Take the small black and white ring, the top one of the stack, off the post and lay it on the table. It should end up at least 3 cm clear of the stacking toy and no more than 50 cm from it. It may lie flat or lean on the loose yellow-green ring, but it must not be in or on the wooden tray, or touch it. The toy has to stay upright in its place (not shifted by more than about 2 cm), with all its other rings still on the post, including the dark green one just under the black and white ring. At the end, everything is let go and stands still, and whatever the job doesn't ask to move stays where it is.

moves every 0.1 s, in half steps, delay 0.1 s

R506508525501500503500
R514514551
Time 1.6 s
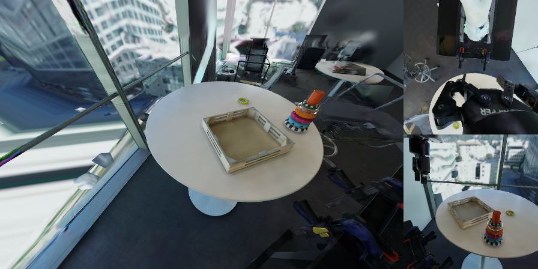C546 R603529285522596484415510448087e657439200

R521522578504500506500
R528528597504498506500
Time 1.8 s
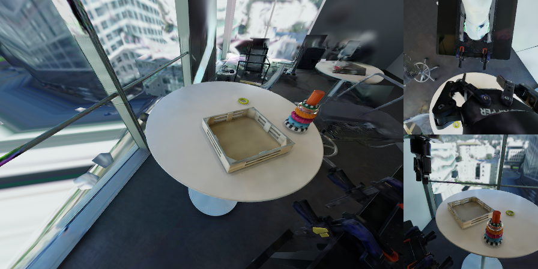C546 R603530287520597485415510448087e656438201

R531528605504498506500
R522518581
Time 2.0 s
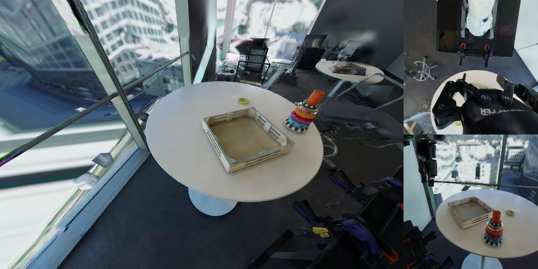C546 R605533293518597486415508449087e655437204

R520516582504498502500
R520516586505498503500
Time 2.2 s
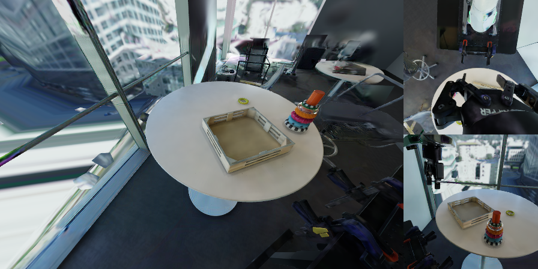C546 R607535299517598486414507449087e653436207

R523520599505498504500
R521516578
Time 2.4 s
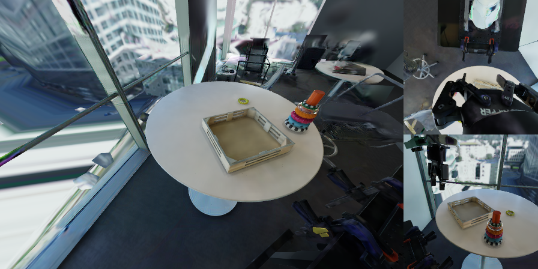C546 R608536304516598487414507449087e651435211

R524518582503498503500
R525520589505496503500
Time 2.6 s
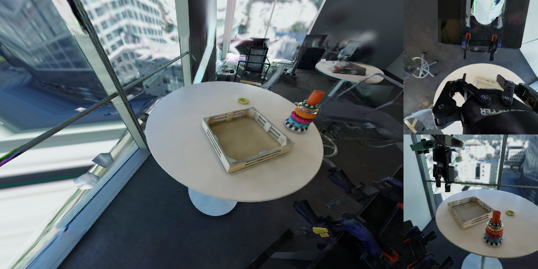C546 R609538309514598488414506449087e650434214

R526522600507496503500
R523516579
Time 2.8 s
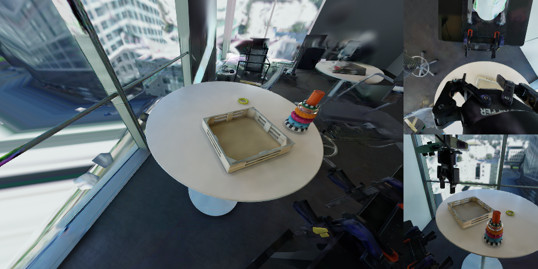C546 R611539315513599489414506449087e648434218

R524518582504498502500
R523520588504498502500
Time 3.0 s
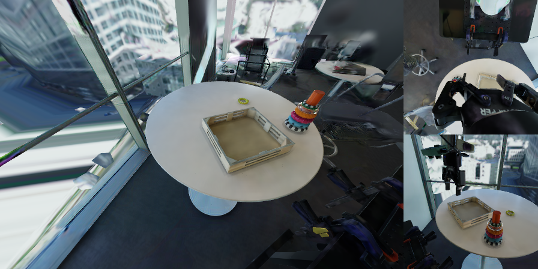C546 R612541320512599490414505449087e647433222

R526522600505498504500
R525518580
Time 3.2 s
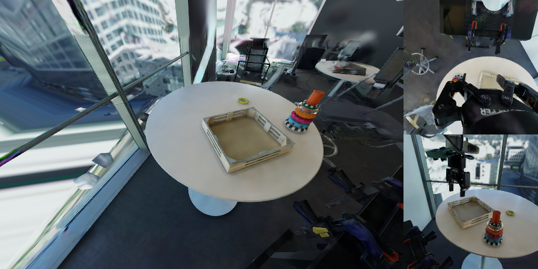C546 R613542325511599491414505449087e646433226

R526520582504496502500
R523522588505496504500
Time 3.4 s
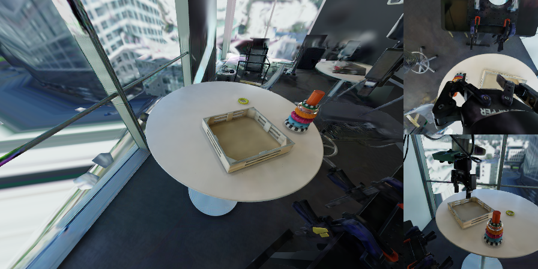C546 R615544330510599492414504449087e644433230

R525524599506496505500
R521518578
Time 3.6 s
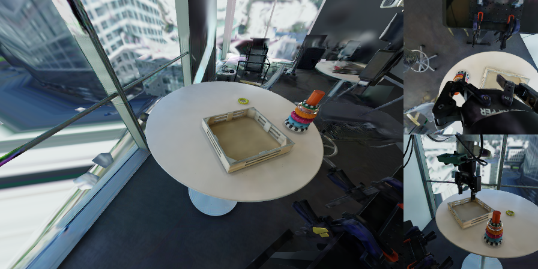C546 R617546337509599493414504448087e643433235

R520522580
R518524585504498506500
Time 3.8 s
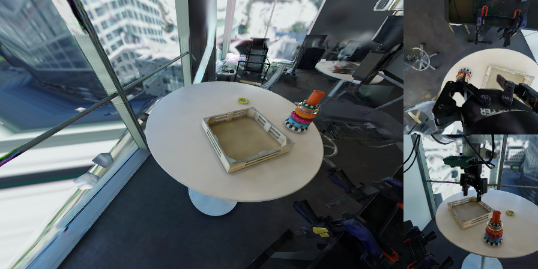C546 R618548341509599494415504448087e642433239

R519526597505498509500
R515522577503500508500
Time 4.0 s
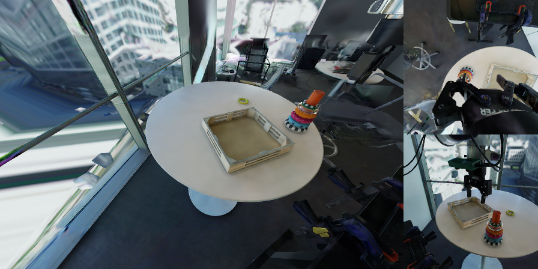C546 R619549346508600495415504448087e641434243

R518524581503500508500
R515526586503500508500
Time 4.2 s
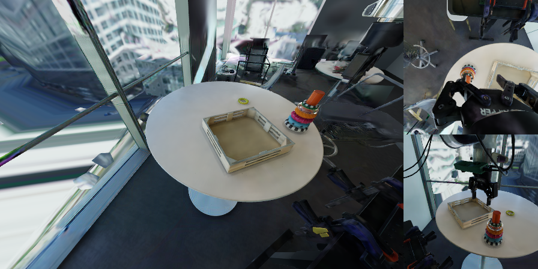C546 R621551351507600496415504448087e639435247

R515526593505498509500
R512522578503498508500
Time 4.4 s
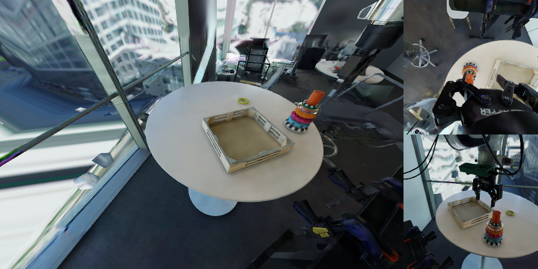C546 R622553356506600497415503448087e638436251

R513522572503498508500
R510518564504500506500
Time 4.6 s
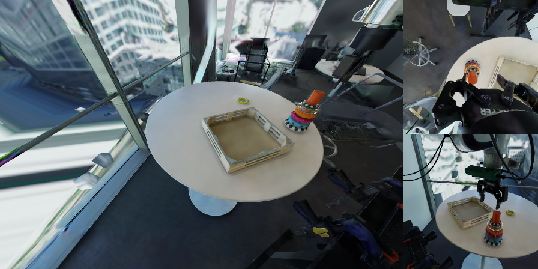C546 R624555361504600497415502448087e637438256

R510514560504500506500
R509512553504500506500
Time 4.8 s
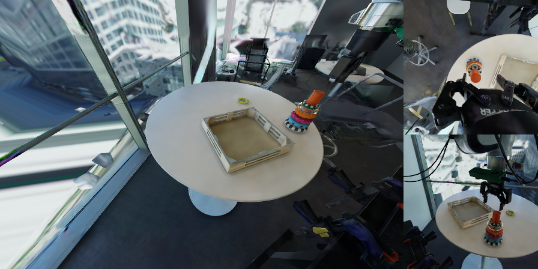C546 R624556365504600498415502448087e637439259

R507510547504498506500
R506508540502498505500
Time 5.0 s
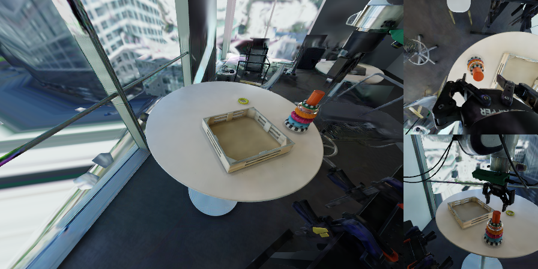C546 R625557368503600498415502448087e636440261

R504506535
R505506533
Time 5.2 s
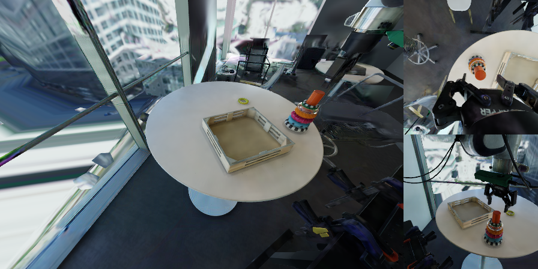C546 R626558370503600498415501448087e636441263

R503504532502500505500
R505504531502500505500
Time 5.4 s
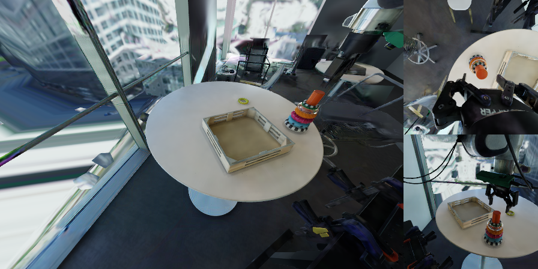C546 R626559371503600498415501448087e636442265

R504502526502500505500
R504500520
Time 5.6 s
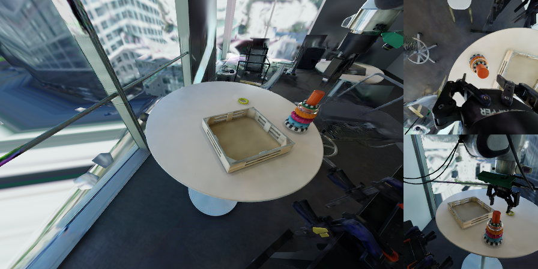C546 R626559373502600499415501448087e636442266

R501500516
R500498513
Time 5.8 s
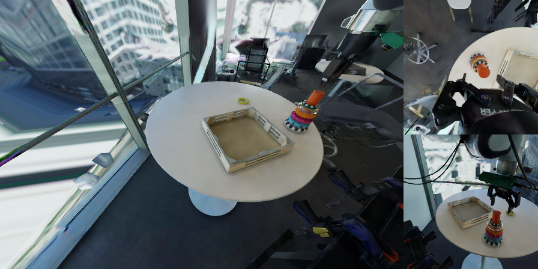C546 R626560373502600499415501448087e636443266

R499498511
R499496511
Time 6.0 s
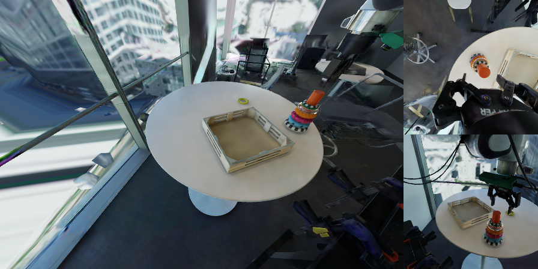C546 R626560374502600499415501448087e636443266

R502498510
R501498507
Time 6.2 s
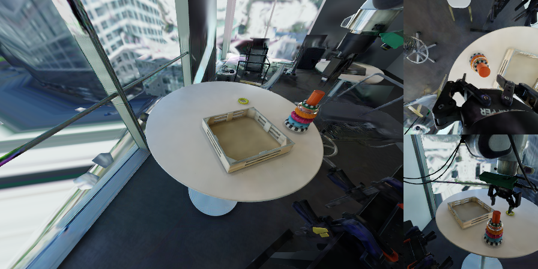C546 R626559374501600499415500448087e636443267

R500500504
hold
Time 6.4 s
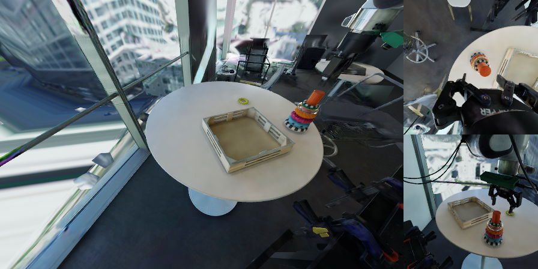C546 R626559375500600499415500448087e636443267

hold
hold
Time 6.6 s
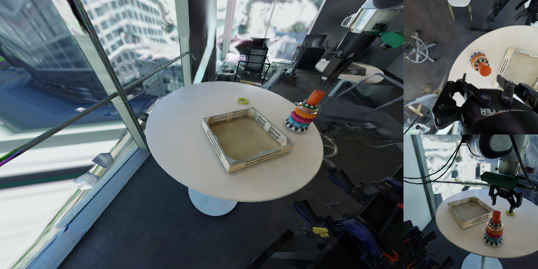C546 R626559375500600499415500448087e636443267

hold
R490526489500500500491
R481552480500500500491
R475566473500500500494
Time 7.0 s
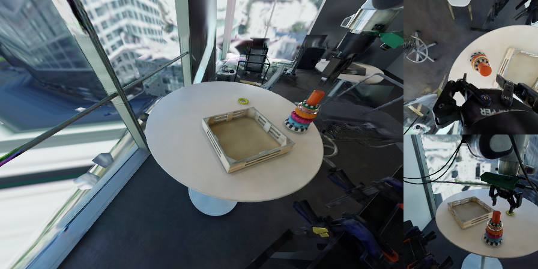C546 R626560375500600500415500448081e635443267

R477572474
R483564479
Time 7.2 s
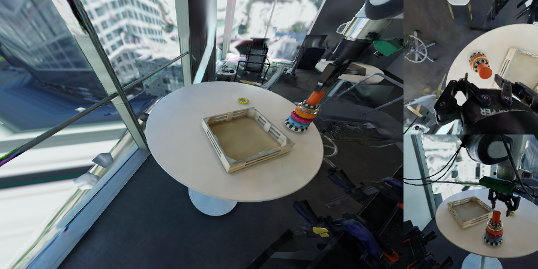C546 R625565374500600499415500447078e635444269

R490552484
R492542488
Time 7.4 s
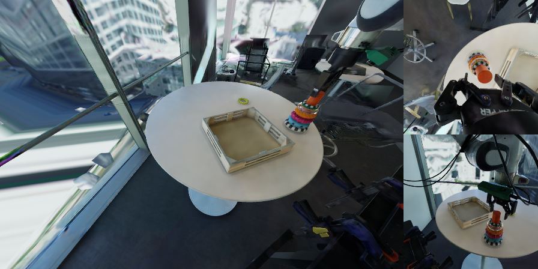C546 R624570373500600499415500447078e634445271

R493534490
R492528490
